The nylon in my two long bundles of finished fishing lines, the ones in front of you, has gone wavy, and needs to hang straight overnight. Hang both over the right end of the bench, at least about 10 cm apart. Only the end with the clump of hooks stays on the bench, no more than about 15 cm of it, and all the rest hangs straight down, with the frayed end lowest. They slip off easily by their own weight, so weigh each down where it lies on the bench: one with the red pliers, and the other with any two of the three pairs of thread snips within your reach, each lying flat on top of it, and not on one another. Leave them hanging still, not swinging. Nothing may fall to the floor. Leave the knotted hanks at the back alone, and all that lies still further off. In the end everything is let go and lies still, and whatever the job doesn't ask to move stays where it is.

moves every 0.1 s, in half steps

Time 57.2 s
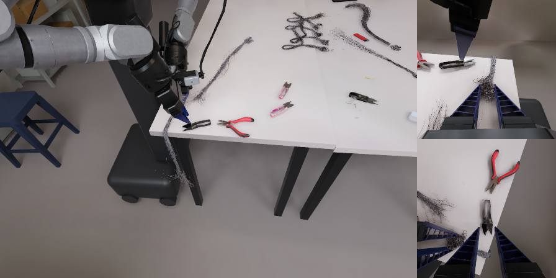C550 R472629381540591507518499402036e409529335 L456637398494553415400500507033e473569514

hold
hold
hold
hold
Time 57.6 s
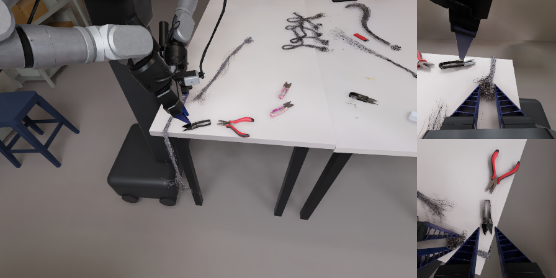C550 R472629381540591507518499402036e409529335 L456637398494553415400500507033e473569514

hold
hold
hold
hold
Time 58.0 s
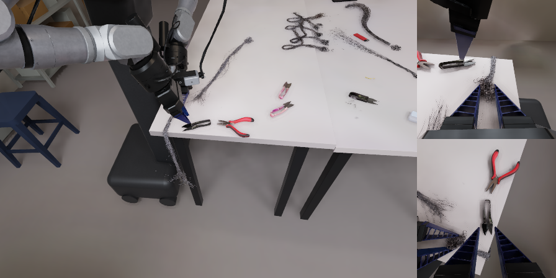C550 R472629381540591507518499402036e409529335 L456637398494553415400500507033e473569514

hold
hold
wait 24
R508514502
R516524503502498500500
